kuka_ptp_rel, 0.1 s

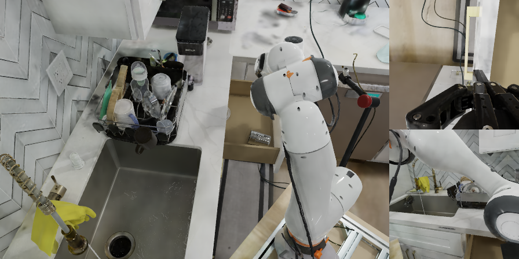R joints -8 34 -47 -109 25 134 -12, 379 -508 -27, -9 -11 -99, 81 58 -13, 1. Camera 13 501 931, 44 -47 -76, -73 -69 0

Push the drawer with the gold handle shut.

PTP_REL {A1 -2.69, A2 0.64, A3 2.78, A4 -0.24, A5 2.20, A6 1.76, A7 -1.88}
GRIP(0.0)
